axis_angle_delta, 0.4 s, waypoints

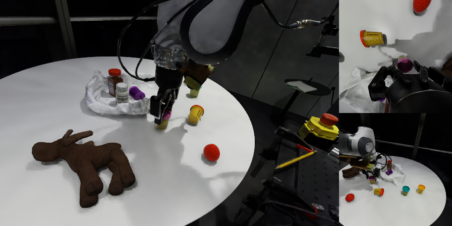R 529 123 43, -1 0 -100, -21 98 0, 63. Camera 287 464 351, 45 -69 -57, -78 -61 13

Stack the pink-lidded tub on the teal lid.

position: 0.0 -0.1 0.2; rotation: -0.49 -0.87 0.03 0.2; gripper: 1.1
